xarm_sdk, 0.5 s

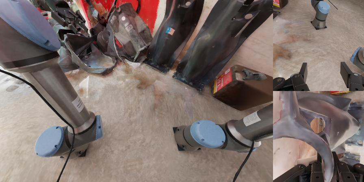R 548 -603 524, 20 -16 -97, -74 62 -25, 19. L 468 245 446, -52 -64 -56, -84 48 24, 57. Camera -52 -5 659, 55 -5 -83, -5 -100 2
right.set_servo_cartesian([548.4, -602.6, 523.6, -165.2, 0.5, -129.7])
right.set_gripper_position(180)
left.set_servo_cartesian([467.6, 244.9, 445.9, 156.6, -52.1, -100.5])
left.set_gripper_position(552)

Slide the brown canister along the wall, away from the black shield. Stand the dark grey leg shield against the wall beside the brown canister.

right.set_servo_cartesian([549.1, -603.5, 521.3, -165.2, 0.5, -129.7])
right.set_gripper_position(3)
left.set_servo_cartesian([467.7, 244.8, 445.8, 156.6, -52.1, -100.5])
left.set_gripper_position(545)
